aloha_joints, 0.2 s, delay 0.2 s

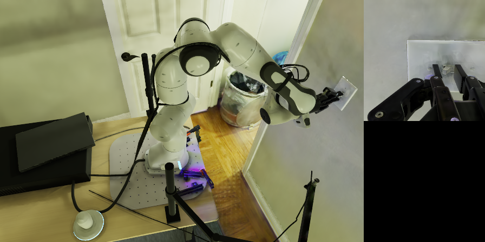R joints -40 -2 31 -134 154 135 -70, 677 -56 325, 99 13 -1, 1 1 100, 21. Camera -94 -653 1073, 12 62 -78, 98 -19 0
[-0.705, -0.038, 0.542, -2.340, 2.695, 2.353, -1.219, 0.25]

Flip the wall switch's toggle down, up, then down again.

[-0.706, -0.030, 0.542, -2.338, 2.691, 2.341, -1.218, 0.24]
